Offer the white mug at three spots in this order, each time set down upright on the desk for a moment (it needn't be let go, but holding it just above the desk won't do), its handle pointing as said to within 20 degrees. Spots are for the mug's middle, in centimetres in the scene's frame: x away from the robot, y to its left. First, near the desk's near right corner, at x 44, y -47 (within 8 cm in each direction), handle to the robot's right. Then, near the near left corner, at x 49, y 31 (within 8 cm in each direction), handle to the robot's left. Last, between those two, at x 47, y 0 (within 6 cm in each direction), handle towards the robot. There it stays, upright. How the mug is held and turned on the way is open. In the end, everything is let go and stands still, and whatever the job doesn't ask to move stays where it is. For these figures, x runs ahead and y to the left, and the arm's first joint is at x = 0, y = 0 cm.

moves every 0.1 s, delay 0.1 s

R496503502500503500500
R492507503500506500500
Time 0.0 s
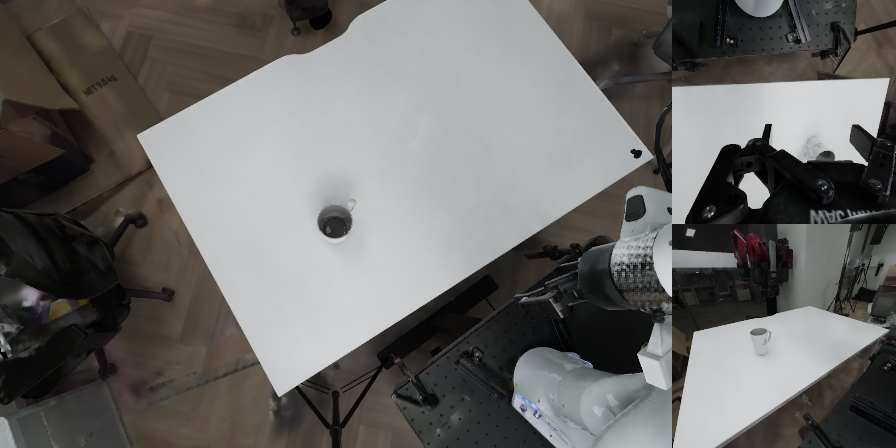C579 R572644253486599493413485453088e643580156

R476521510500519499492
R460534517501530499492
R446549523500541498485
R439558528499548497492
R437562531498552497485
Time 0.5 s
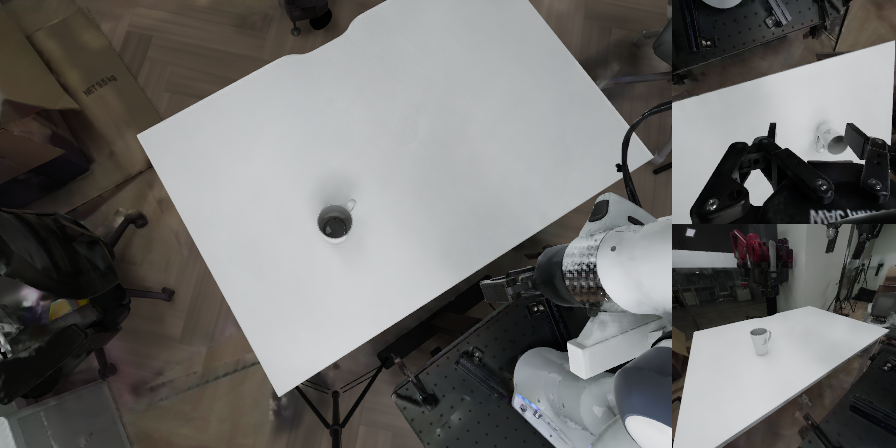C579 R556657258486599502401486492071e633573162

R435563533497554498493
R433563533497555498485
R431562533496555499492
R426560533495554500485
R428556532495551501492
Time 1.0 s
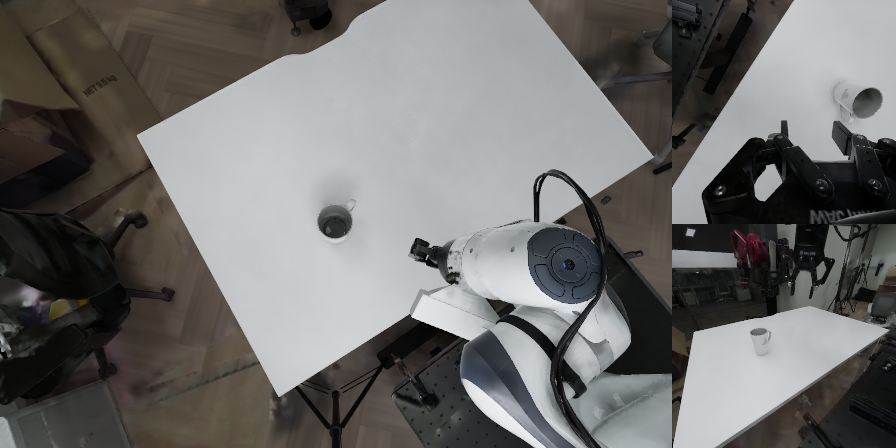C579 R537677267492599510415488551054e613563179

R442543527495538502494
R446539526495534502494
R456530522496528503494
R454530522497530502494
R457528519497527502500
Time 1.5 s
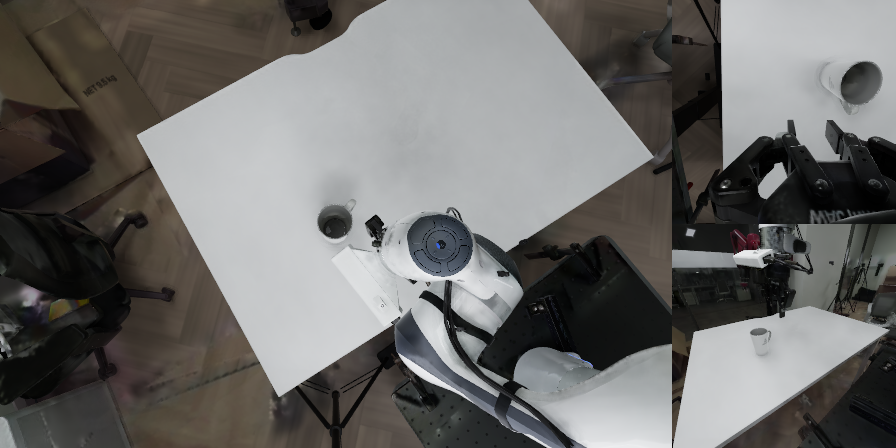C579 R520692275497599510445490583041e597561207

R451533520497531503500
R458529517497526503500
R451537521497532503500
R452538520497532502500
R453538520497532501500
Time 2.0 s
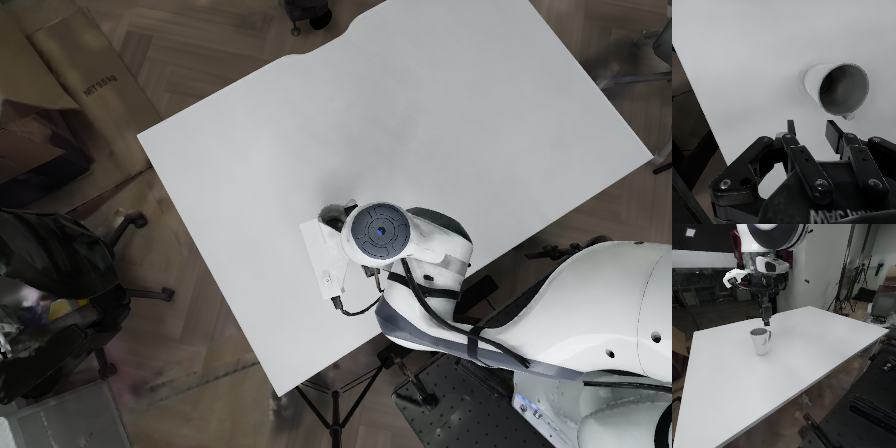C579 R506702280498600509479490597041e591567230

R465530515497523500500
R476520513498516499500e472519515
R487509511500509498500e480510503
R493501508501505498500
R495496503501503499500
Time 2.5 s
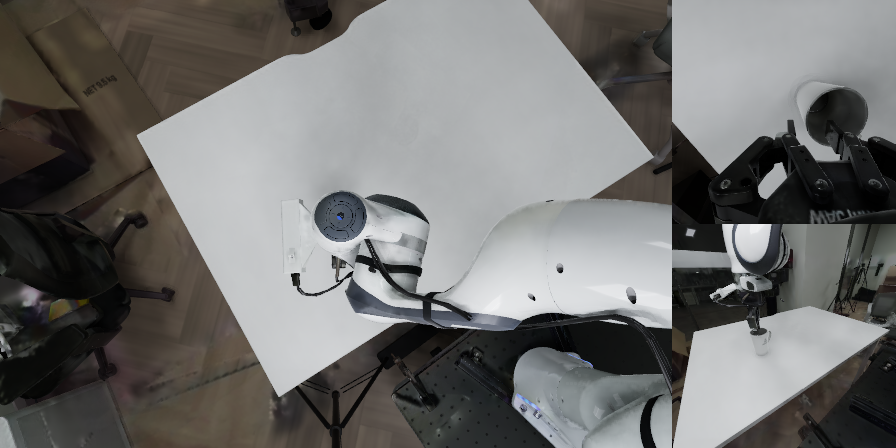C579 R498711284499600507498493600041e583574240

R498495502500503499500
R499496502500503499500
R500496502499503499500
R500496501
R500497500
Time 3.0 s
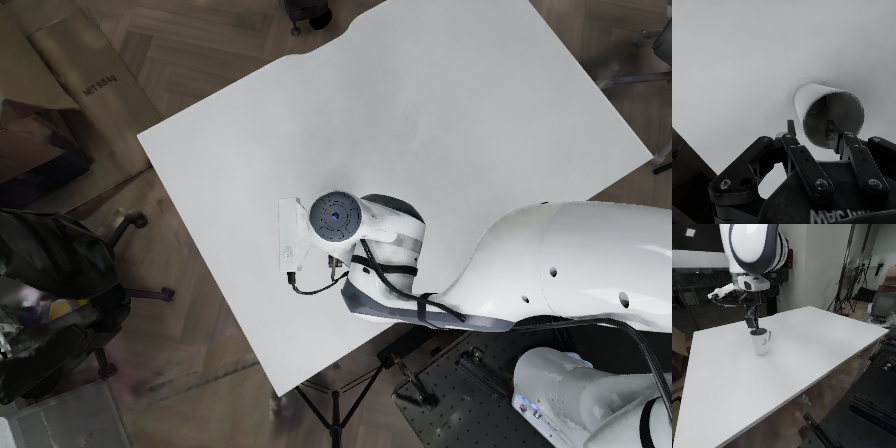C579 R497711284500600507501493600041e582575240

R500498500
hold
hold
R502505500
R502510501
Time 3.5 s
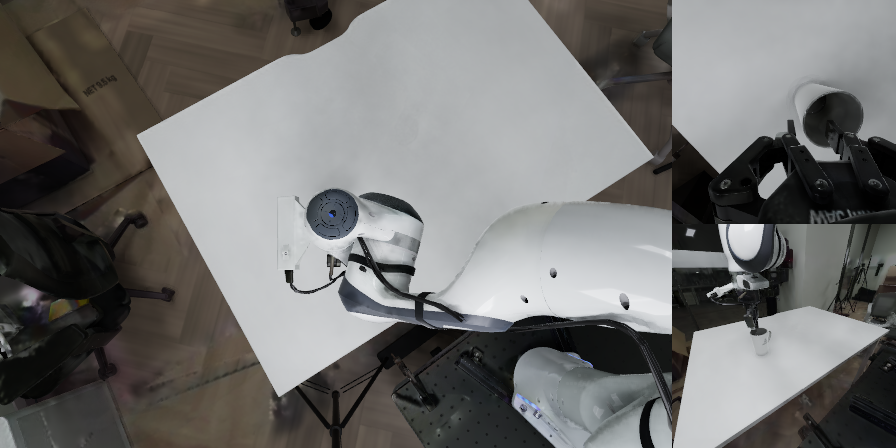C579 R497710284500600507501493600041e581575240

R502520501
R502529500e482510502
R500534500e478513501
R496535499
R494528498500498503500
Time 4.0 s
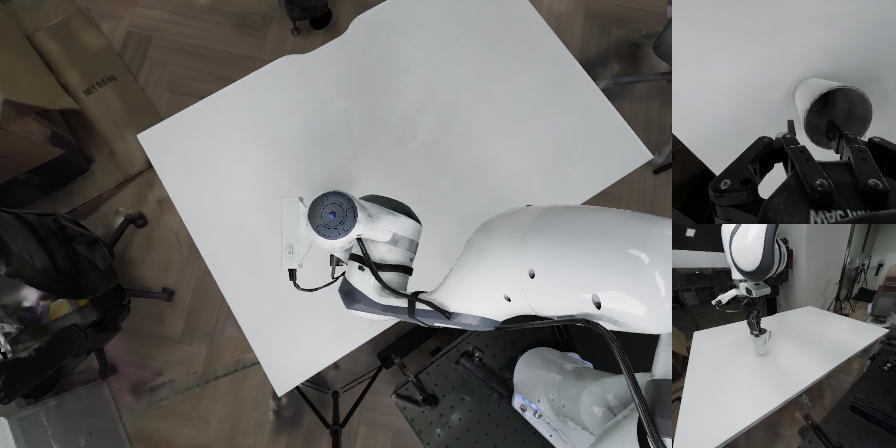C579 R499718284503600507502493600041e578577240

R494522500500498503500
R494515502500498503500e486506496
R494509503501498503500e487504492
R493506502501497503500
R493504501501497503500
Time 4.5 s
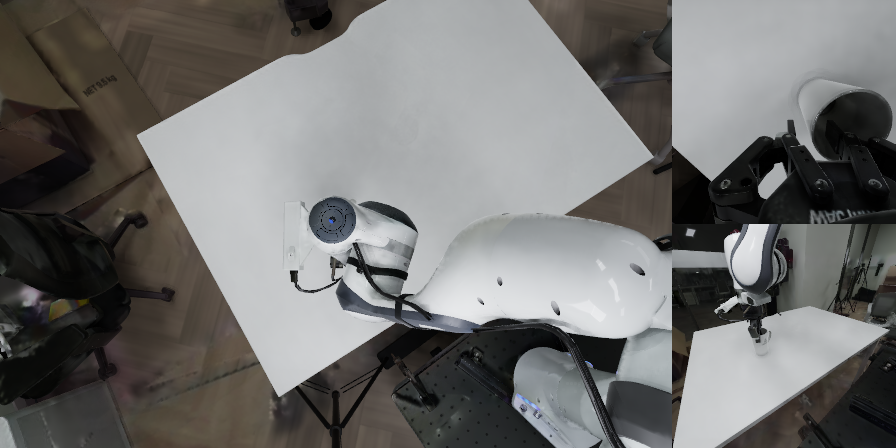C579 R499722284503600507503493600041e573579238

R495503502500497503460
R496503503500497503460e492501492
R498503503500497503461e491500490
R499503500500498502471
R499503496500499501481
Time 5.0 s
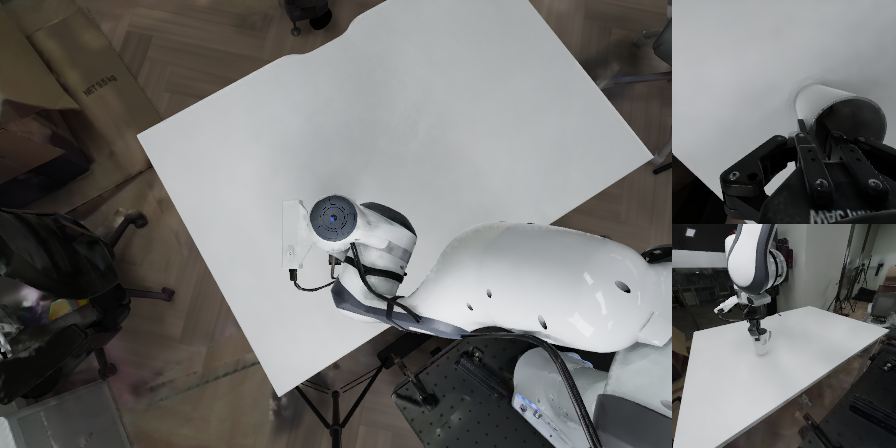C579 R497722285500600507501493600007e571579236

R501503496500499500492
R502502499500500500494
R503502499500500500494
R503502499500500500494
R503502499
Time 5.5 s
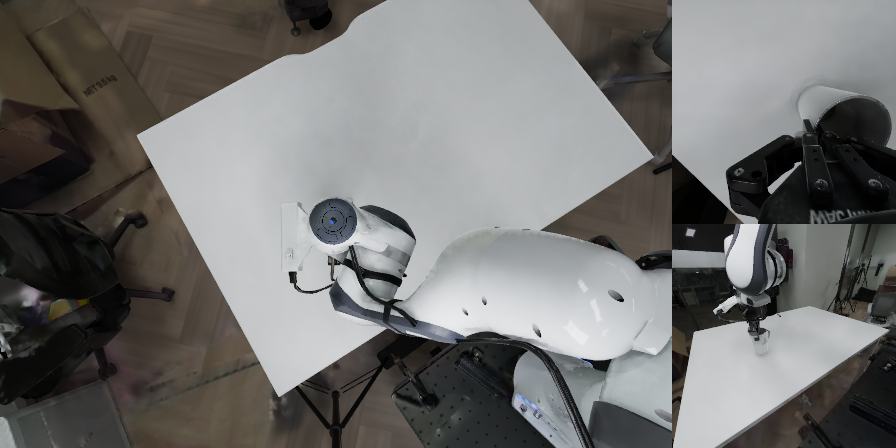C579 R497723285500600508500492600006e570579235

R503502499
R502502499
R502502499
R502502499
R502502499
R502502499
R502502499
R502496499
R502491499
R506482500
R509472501
R526466509500502500494e521478481
R542461516e530472479
R563463524500503499494
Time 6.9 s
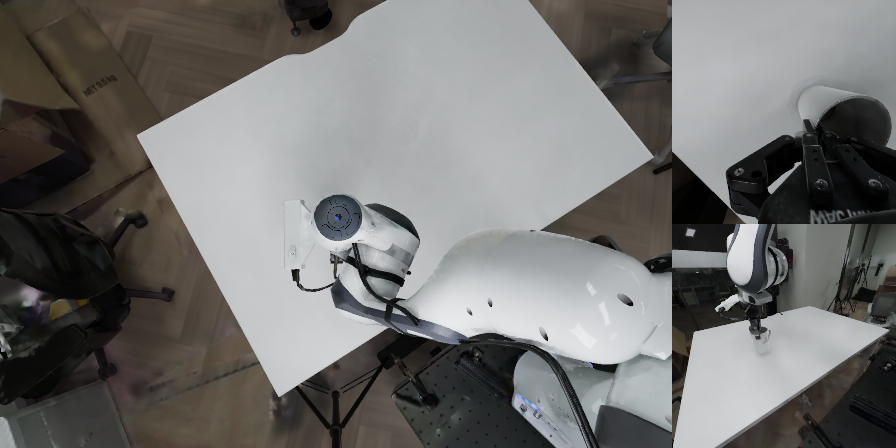C579 R501720288500600507501493600006e573576234

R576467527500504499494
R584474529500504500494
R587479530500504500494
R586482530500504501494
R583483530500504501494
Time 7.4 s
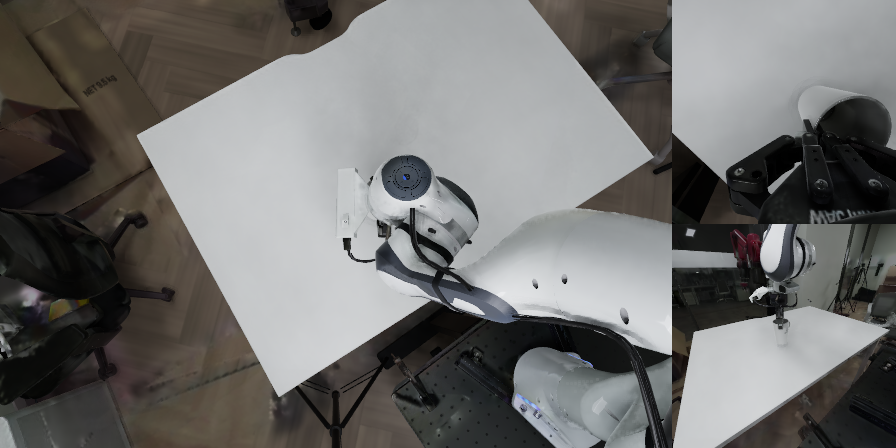C579 R531716301502600507506493600006e584570233

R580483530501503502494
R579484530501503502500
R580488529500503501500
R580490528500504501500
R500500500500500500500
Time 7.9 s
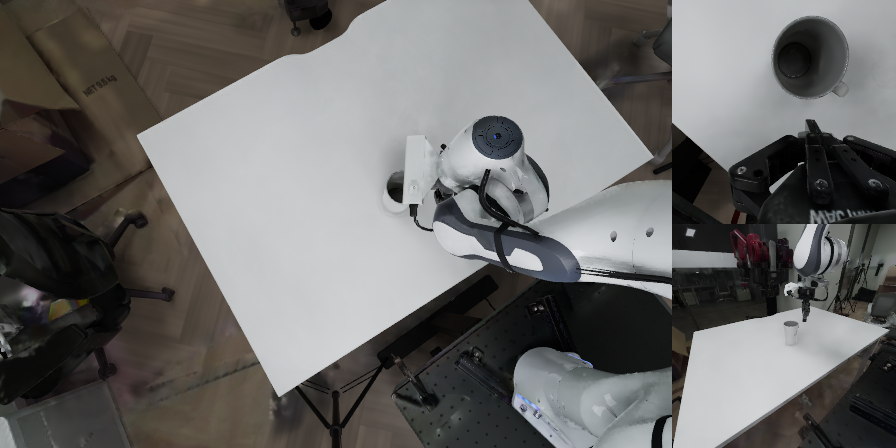C579 R563714315502600507511493599000e593567234

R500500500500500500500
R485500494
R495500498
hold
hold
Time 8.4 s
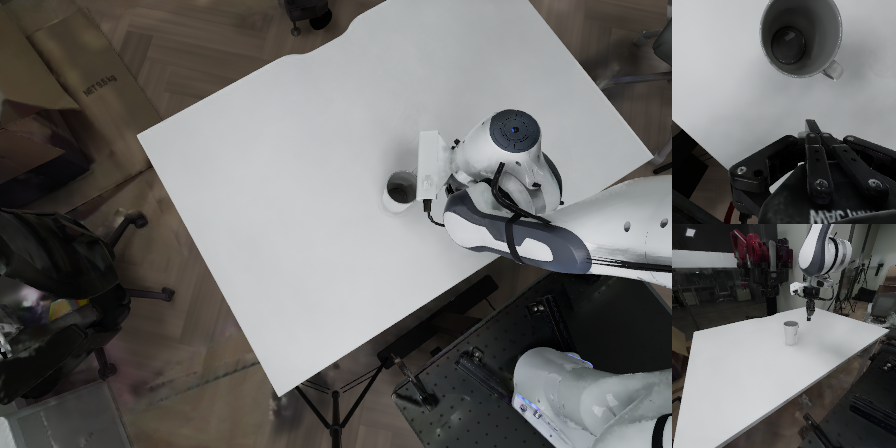C579 R563714315502600507509493599000e594567234

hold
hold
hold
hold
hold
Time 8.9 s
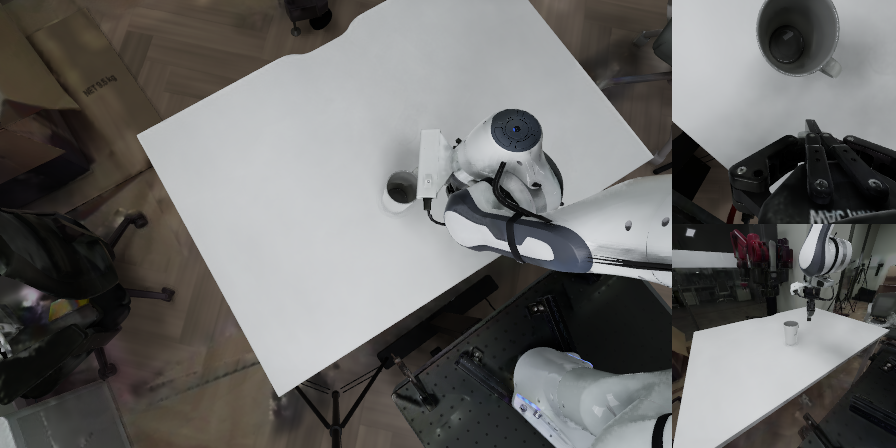C579 R564714315502600507512493599000e595567235

hold
hold
hold
hold
hold
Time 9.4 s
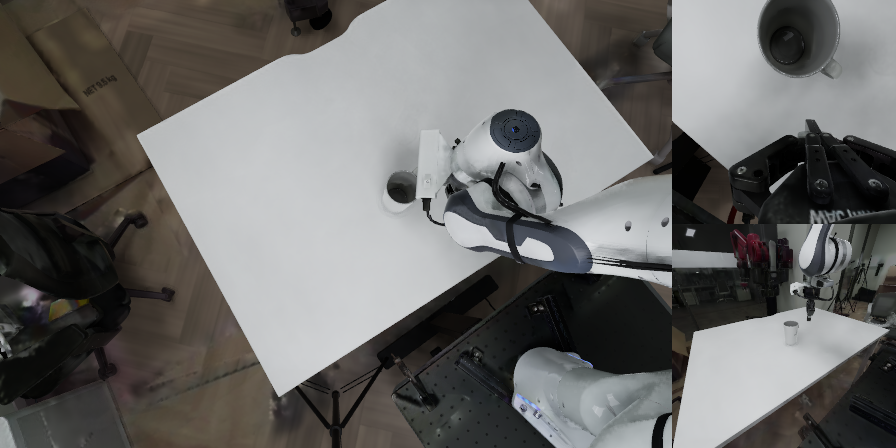C579 R563714315502600507511493599000e595567235

hold
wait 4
R500494499
R500488499
R496487497499501500514
R492487495499502500500
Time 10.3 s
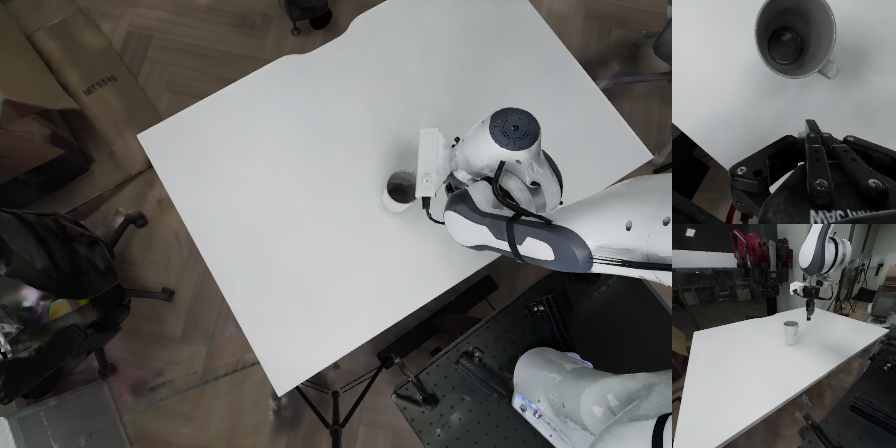C579 R563713316502600508511492599002e594567234

R475483488499506500520
R459480482500510500510
R444483476500512500527
R436487473500514501520
R444492476499513501519
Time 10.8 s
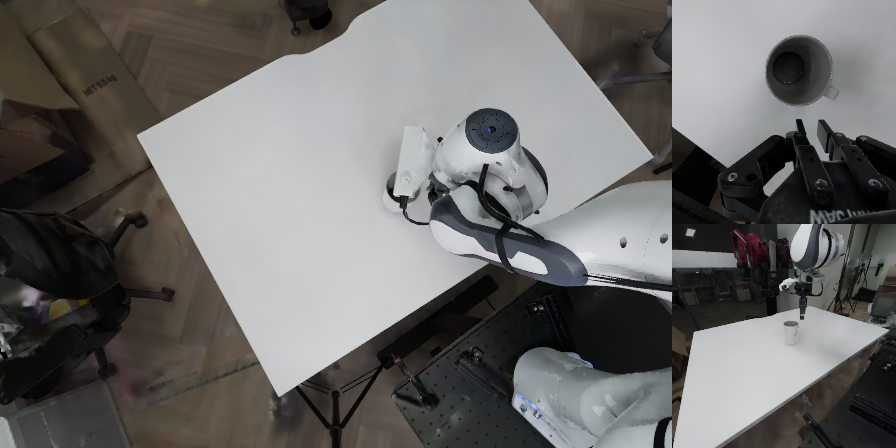C579 R548708311502600508523492597032e593566231

R454495481499511500510
R472498489499508499500
R484501495499505499500
R493503498499503499500
R497503499
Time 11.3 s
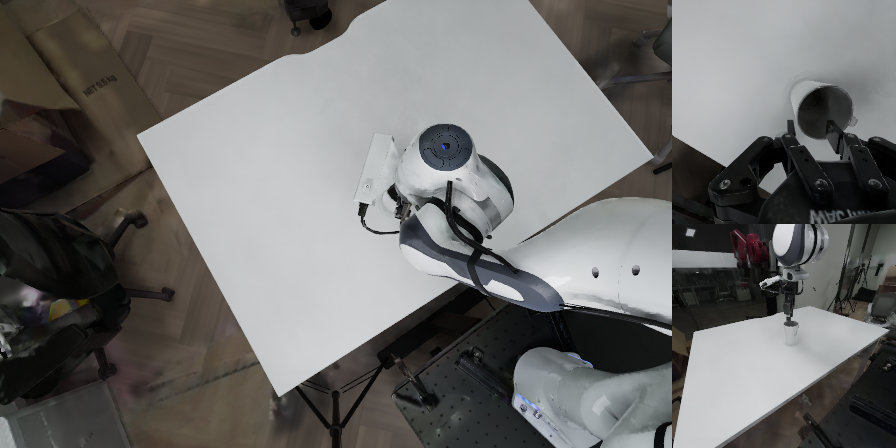C579 R536707306502600507533493594042e589567230

R498502499
R498502499
R498501499
R498501499
hold
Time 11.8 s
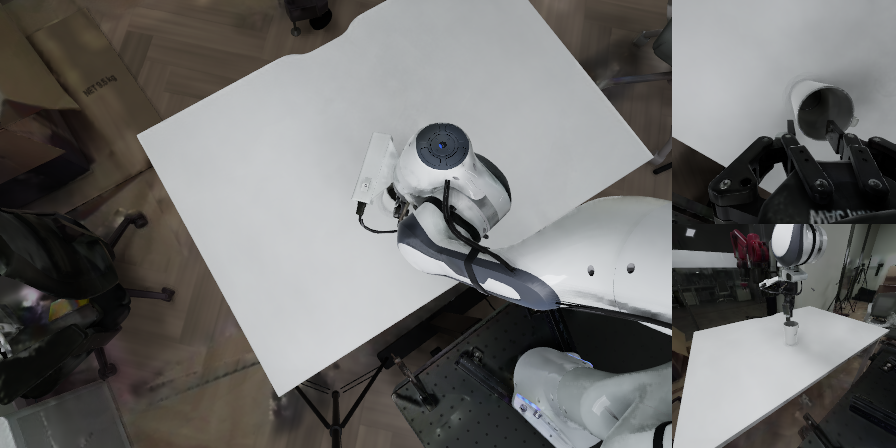C579 R536707306503600506533493594042e589567230

hold
hold
hold
R501506499500499501500
R501513497501498501500
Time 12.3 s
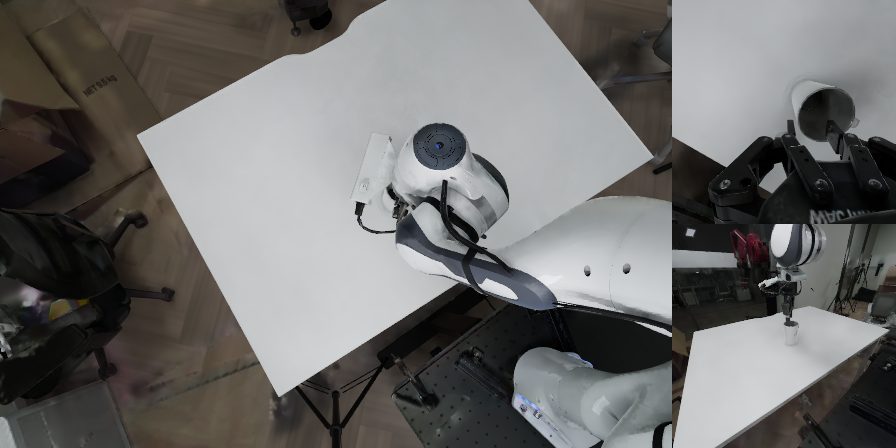C579 R536708306504600506533493594042e587568231

R501525497
R500535497
R500540499501498502500
R500541499501499502500
R499532500502499503500e481514511
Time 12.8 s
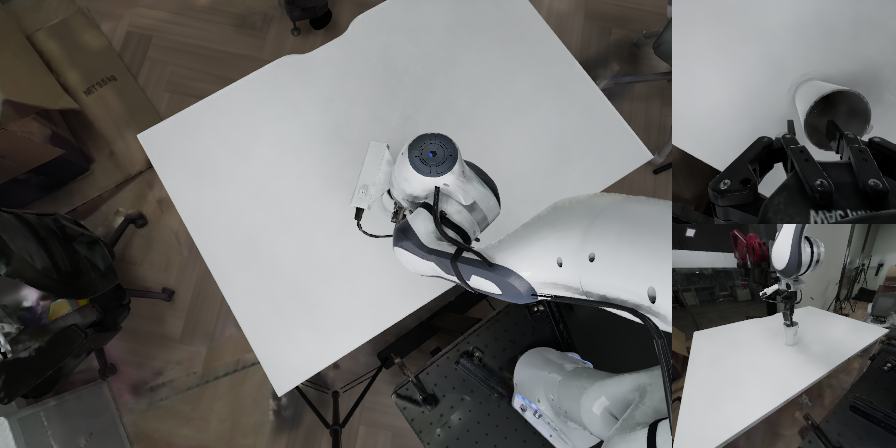C579 R537718305505600505532493594042e584571234

R497522502502499503500e484510506
R496511502502499503500
R495503502502498503500
R496499503502498503500
R497498504502498503500
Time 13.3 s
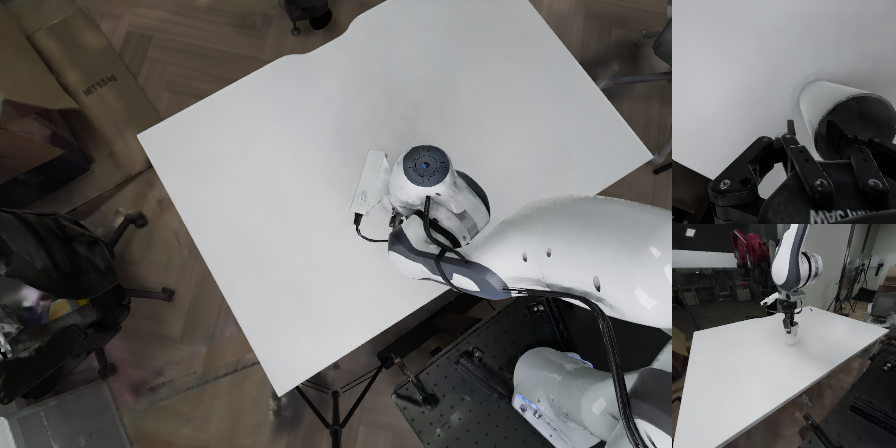C579 R537724304505600506533493594042e579574236

R498498503501498503460
R498499502501498503460
R498499501501498503460
R500499500501498502471
R501500499500499501481e497499496
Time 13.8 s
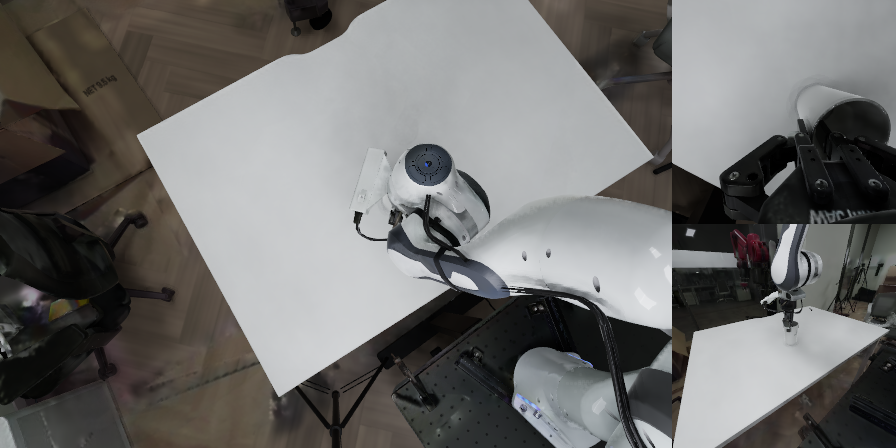C579 R535723306503600507532492594009e579574236

R502501497500500501491e497499496
R502500498500500500495
R501500498500500500495
R501500498500500500495
R501500498
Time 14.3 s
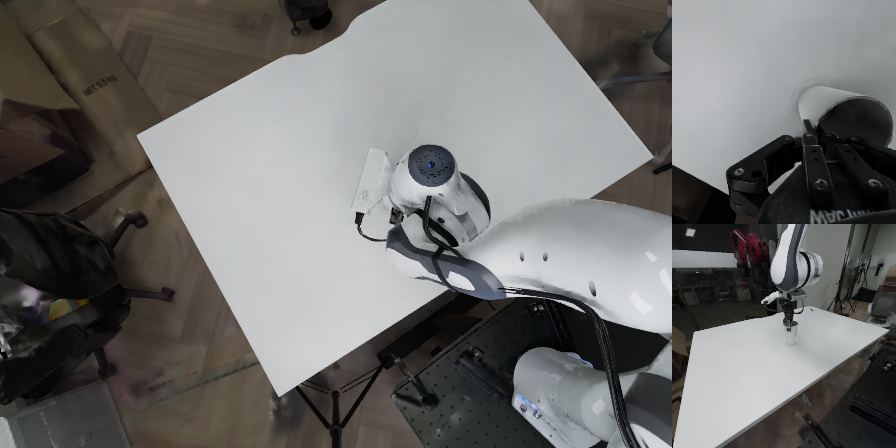C579 R536723305502600507532492595005e578574236

R501500498
R501500498
R501500498
R501500498
R501500498
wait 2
R501495498
R501491498
R504482500
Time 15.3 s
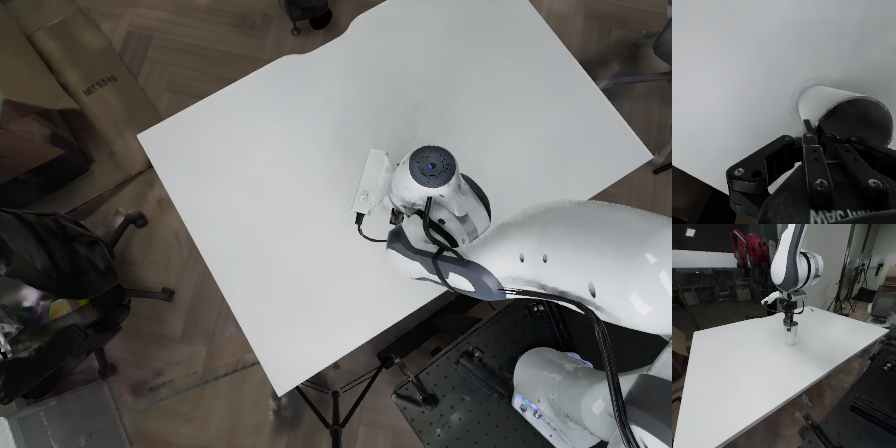C579 R536723305502600507532492595005e579573235

R507472502
R522466510500501500495
R535462518500502500495
R555465526500503500495
R569471531500504500494
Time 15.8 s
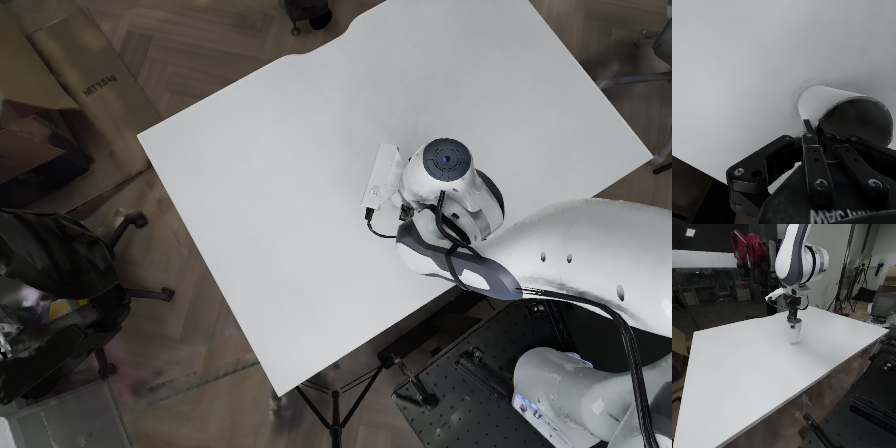C579 R547717309503600507534492594005e584571234

R577478534499504500495
R579483535499504500495
R577485535499504501495
R574486536500505501495
R573487537500505501495
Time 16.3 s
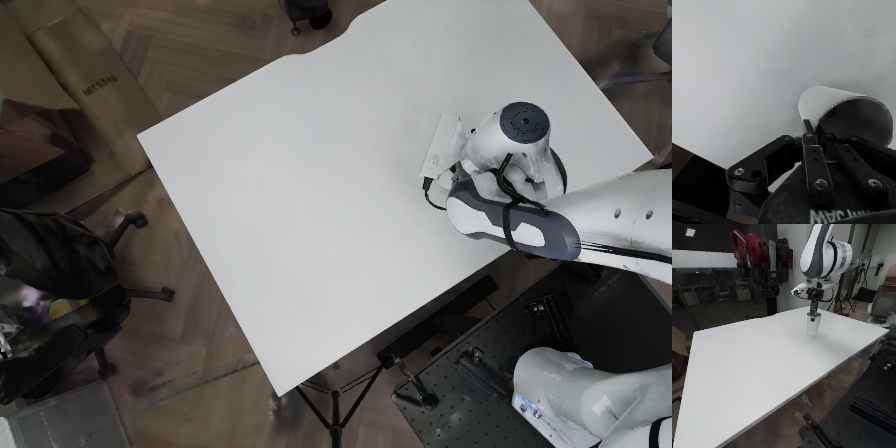C579 R579715321504600507541492591005e594569237

R573487538500504501495
R572488542500504501494
R573489545500504501495
R573491548500504501495
R573494549500504500495
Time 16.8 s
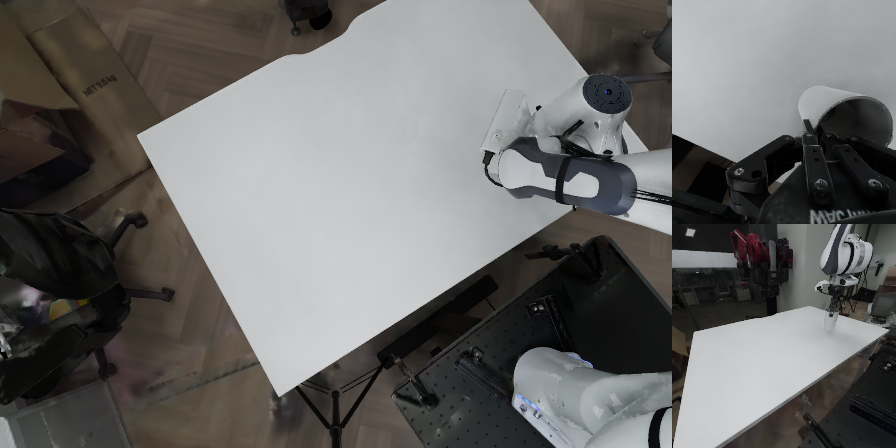C579 R606713330503600507546492589005e601570242

R570497548499504500495
R567500547499504500495
R560503545499503500495e508523535
R554505542499503500495e508525534
R543507538
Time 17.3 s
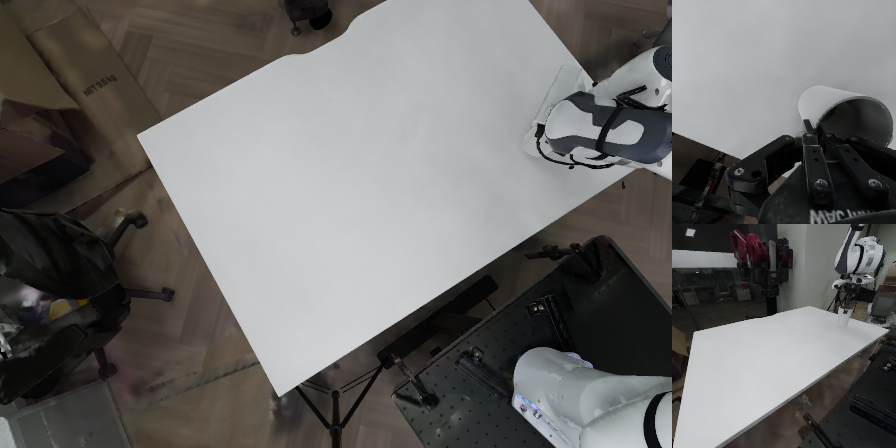C579 R632714341504600507551492586005e606574250

R535508535
R526508530499501500495
R519508526
R511507522
R505507519
